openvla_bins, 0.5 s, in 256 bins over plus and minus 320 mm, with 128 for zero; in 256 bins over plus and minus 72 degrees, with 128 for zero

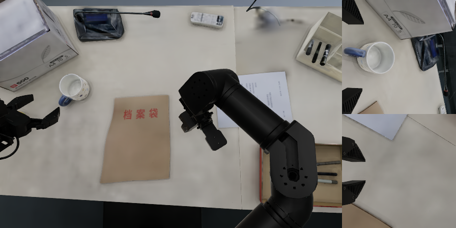R 86 38 886, 9 19 98, -84 54 -2, 36. L -446 -47 868, 33 -53 78, 91 40 -11, 108. Camera 977, -6 -15 -99

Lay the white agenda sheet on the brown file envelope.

162 96 142 137 136 169 86 128 128 128 128 128 128 255
